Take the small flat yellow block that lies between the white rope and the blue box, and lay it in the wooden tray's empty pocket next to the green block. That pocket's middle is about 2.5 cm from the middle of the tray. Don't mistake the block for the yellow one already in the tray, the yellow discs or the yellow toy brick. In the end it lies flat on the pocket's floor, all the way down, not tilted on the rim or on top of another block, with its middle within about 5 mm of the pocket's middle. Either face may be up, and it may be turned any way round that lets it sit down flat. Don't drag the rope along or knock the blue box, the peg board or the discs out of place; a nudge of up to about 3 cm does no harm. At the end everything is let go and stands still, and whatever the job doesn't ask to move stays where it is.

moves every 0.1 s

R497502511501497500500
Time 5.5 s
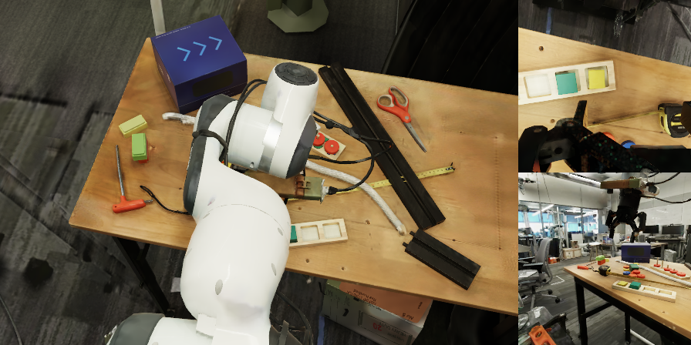C560 R502756381485598484401485500082e489654279

R495505523502494499500
R492507537503491499500
R490509547503489499500
R490508548502489499500
R491509551502488499500
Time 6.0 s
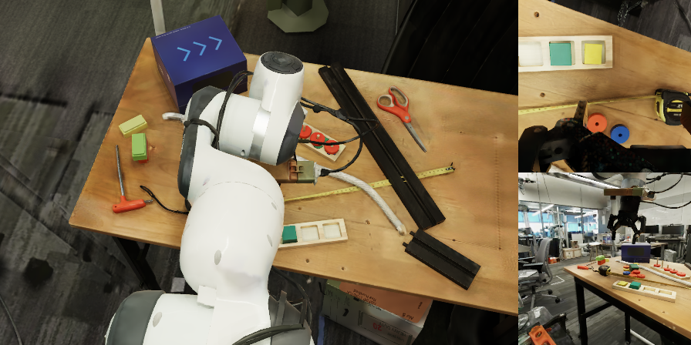C560 R498758391488598487402486489082e490655287

R491509553502488499500
R492508552503488498500
R492508554503488498460
R492508554503488498460
R494507552502488498460
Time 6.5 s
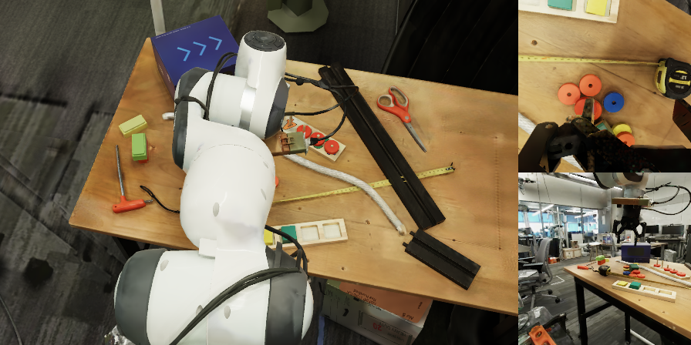C560 R493762408490599489404488475067e490657301

R494508553503488498468
R494508555503487497477
R494508553503488497485
R492508554503487497493
R492508555503487498500
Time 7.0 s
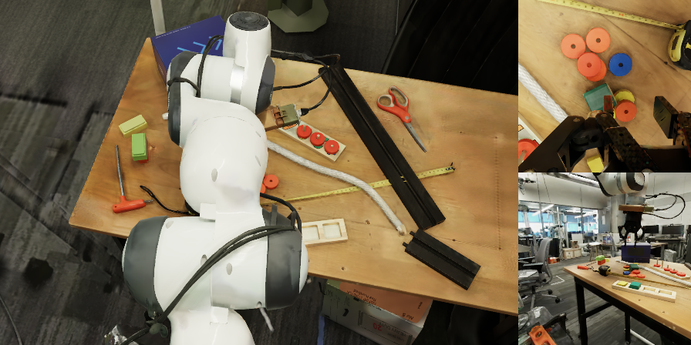C560 R490765424494599492408491462040e489662315

R493508553503488498500
R493508555503488498500
R493509556503487497500
R493508554503488497500
R492510554503487497500
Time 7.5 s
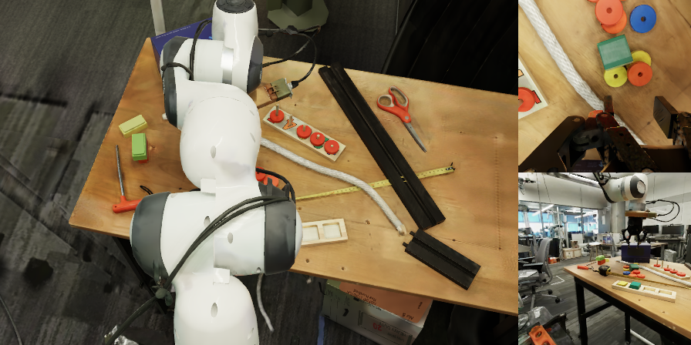C560 R486769441497600495414495449039e488670328

R492512553503487498500
R492513551503488498500
R493517550503488498500
R494519547502489498500
R494519543502490498500
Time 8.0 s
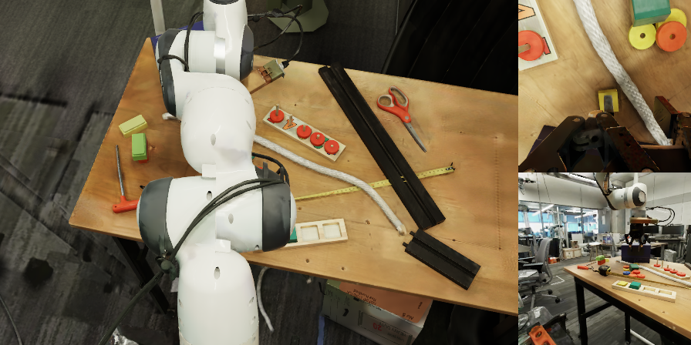C560 R482775456498600499422498437039e487680339

R496515536502492498500
R497513530501494498500
R498510524500496499500
R499508521
R499507517
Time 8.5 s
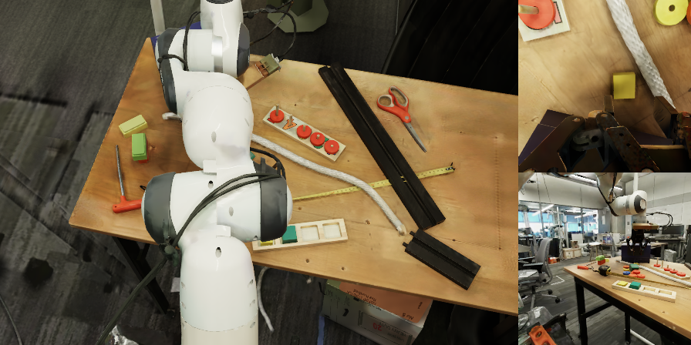C560 R481781464499600500425500434039e487689346

R499506514
R499505513
R499504511
R499504511
R500503510
